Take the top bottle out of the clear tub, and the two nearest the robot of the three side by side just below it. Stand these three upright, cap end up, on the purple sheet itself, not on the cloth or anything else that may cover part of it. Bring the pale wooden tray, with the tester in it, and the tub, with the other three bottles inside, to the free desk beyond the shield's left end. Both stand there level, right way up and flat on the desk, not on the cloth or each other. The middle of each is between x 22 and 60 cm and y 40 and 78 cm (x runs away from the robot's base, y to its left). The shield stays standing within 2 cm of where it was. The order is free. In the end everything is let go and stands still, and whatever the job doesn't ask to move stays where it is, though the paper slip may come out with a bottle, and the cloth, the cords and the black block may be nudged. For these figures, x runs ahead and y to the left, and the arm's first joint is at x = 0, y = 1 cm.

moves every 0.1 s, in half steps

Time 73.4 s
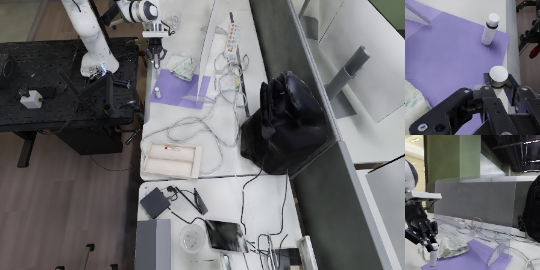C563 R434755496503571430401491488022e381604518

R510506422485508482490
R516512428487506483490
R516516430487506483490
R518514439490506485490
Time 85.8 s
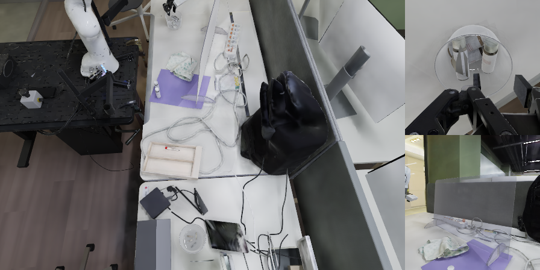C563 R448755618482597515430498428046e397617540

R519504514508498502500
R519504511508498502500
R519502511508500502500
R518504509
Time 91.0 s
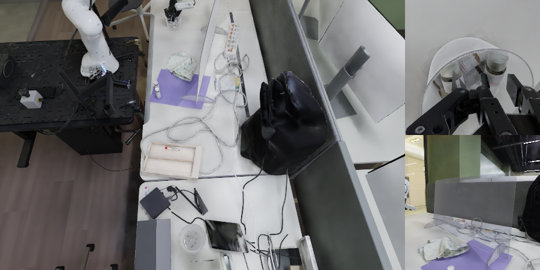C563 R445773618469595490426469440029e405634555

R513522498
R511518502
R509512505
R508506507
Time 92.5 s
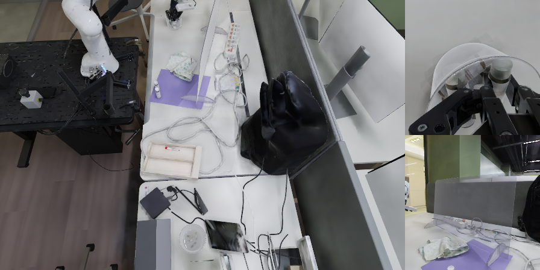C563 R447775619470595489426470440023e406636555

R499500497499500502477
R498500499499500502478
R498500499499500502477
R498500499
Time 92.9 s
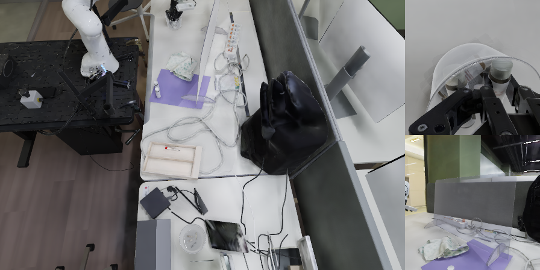C563 R447775619470595488426469440023e406637555

hold
hold
hold
R511484505
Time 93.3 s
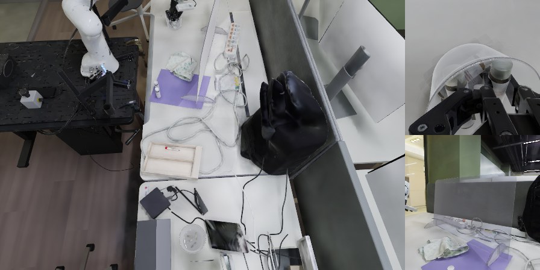C563 R447775618470594488426469440023e407637555

R522470511
R528450512
R528436512
R517418506
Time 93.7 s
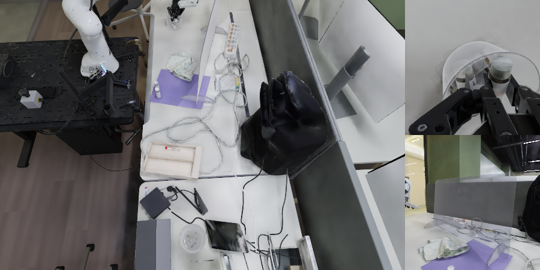C563 R450770620469594488426468441023e407636555

R506402501
R499384490
R494372480
R491394450494502494490
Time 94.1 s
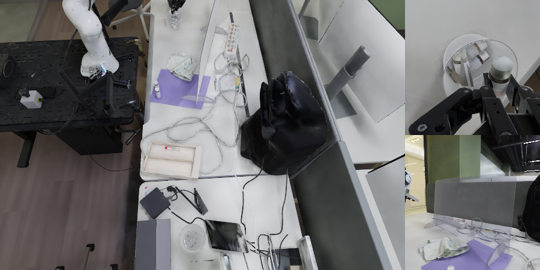C563 R452755621469594488426468440023e404630551

R487424422488504488490
R479452403483506485490
R473478390479506485490
R472490385480508483490
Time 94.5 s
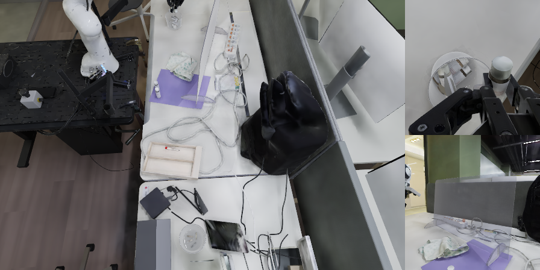C563 R452748610473594481423467445023e400623547

R474496381479508480490
R479496410486506485490
R480498413487506483490
R481498411486506480490
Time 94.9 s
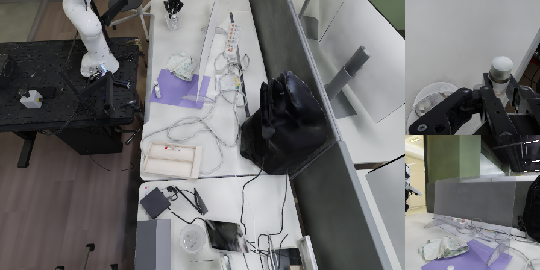C563 R451749596477593472420466451023e396619543

R482500403483508478490
R481498423488506481490
R479496422488506481490
R481496416489506479490
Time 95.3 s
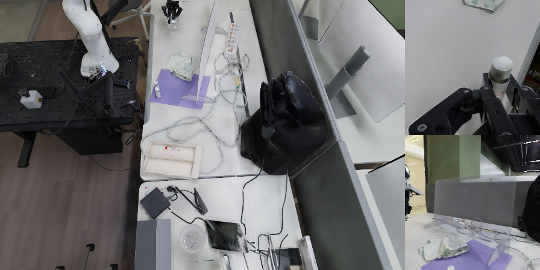C563 R450750584482591463416467458023e393616541

R481498404486506477490
R480496425490504482490
R478496424490504482490
R480496420488504481490
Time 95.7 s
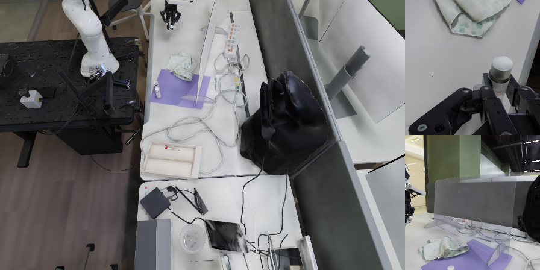C563 R449750572488588455412469463023e391613539

R480498409486506480490
R481498428491504483490
R479500427491504483490
R478500421490504482490
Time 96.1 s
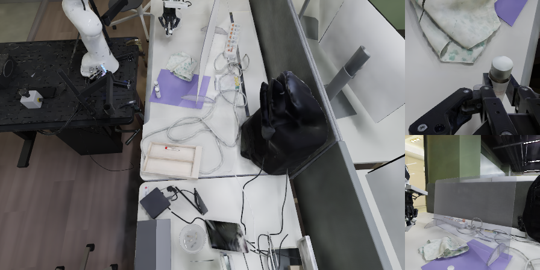C563 R449751560492585447409472469023e389612537

R476502408486506480490
R477502430491504483490
R475502429491504483490
R475504426490504482490
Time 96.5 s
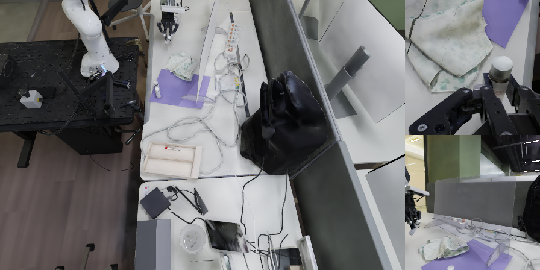C563 R448752548496579439406476475023e388611535

R473506413488504481490
R473504432493504484490
R471506431493504484490
R470506426491504483490
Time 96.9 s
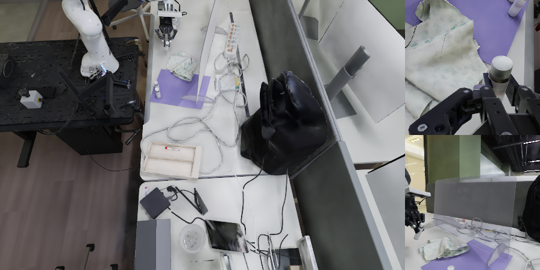C563 R447753536499574432404481480023e388610534

R469508416488504481490
R469508435494504487490
R468510434494504487490
R468512429492504486490
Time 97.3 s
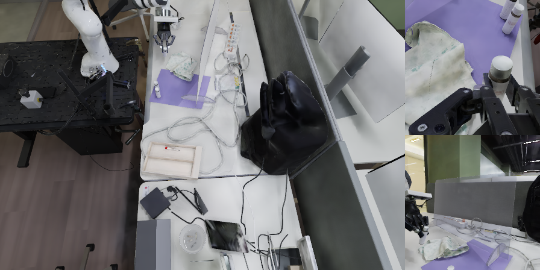C563 R445754525502567426402486484023e389610534

R466516417489504484490
R467516435491504488490
R466520433491504488490
R468522429489506487490
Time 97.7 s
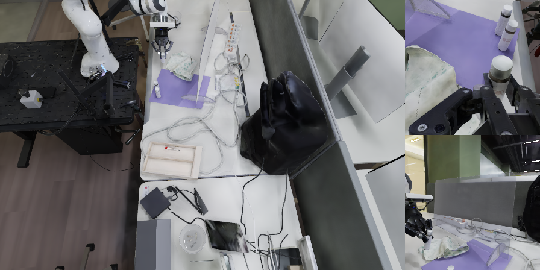C563 R442756514505561421401492488023e390611534

R467526415486506485490
R469522432490506489490
R470530437494504491490
R475536445495504492490
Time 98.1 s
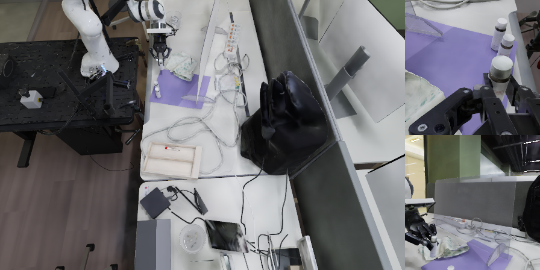C563 R440758503506554416400497491023e393613535

R477538449497502493490
R478538456
R479538466504502498490
R479536473
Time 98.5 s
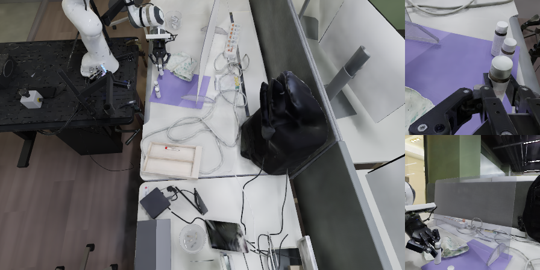C563 R440762497507550414400500491022e397616538

R481534477505502499490
R484530481506502501490
R484528483506502501490
R488528486506502501490
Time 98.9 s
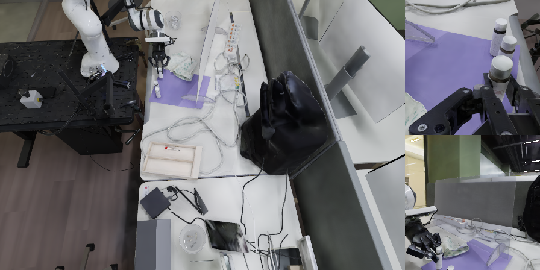C563 R439766494507549413400500491022e400619539

R489528487507502500490
R491526488507502500490
R492522490507502500490
R491516495507502500490
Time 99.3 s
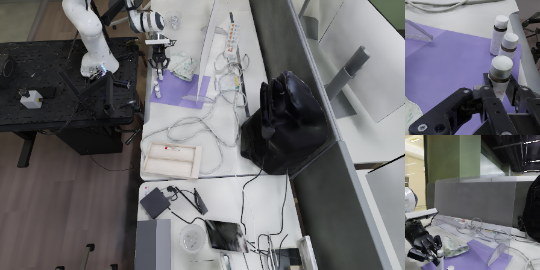C563 R439768493507549413400500491022e401620540

R492512498507502500490
R492510498509502501490
R492510498508502502490
R490510497508502502490
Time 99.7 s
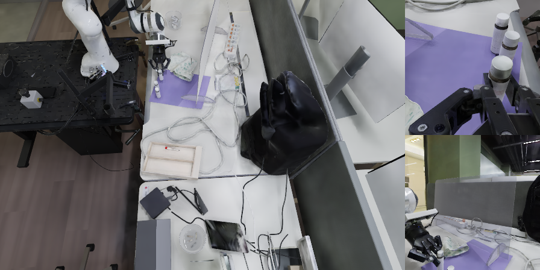C563 R439769493507550414400500492022e402621540

R489506495506502501490
R489504495
R489500498
R491498499
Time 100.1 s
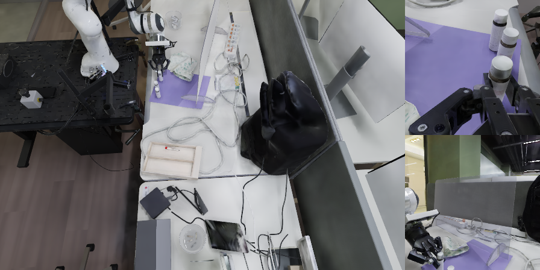C563 R438770493506552415400500493022e402621540

R495496501
R499494502
R501494503
R501494503
R501494503
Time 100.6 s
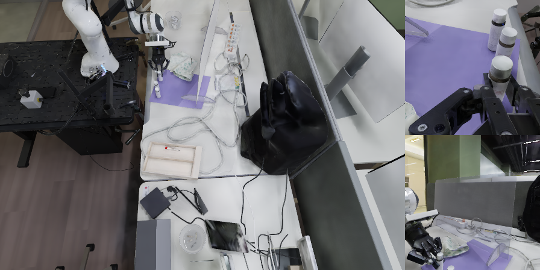C563 R438770493506552415400500493022e402620539

R499496502
hold
hold
hold
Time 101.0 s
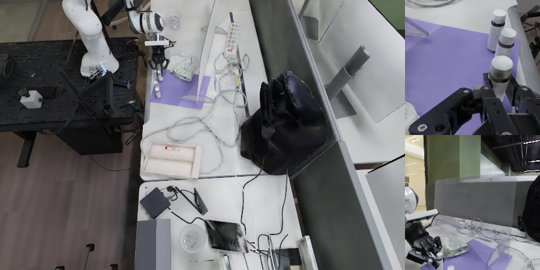C563 R437769493506553415400500493022e401620539

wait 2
R503506499497498501490
R504510498496498500490
R502512497
R502518497494500499490
R502524497494500499490
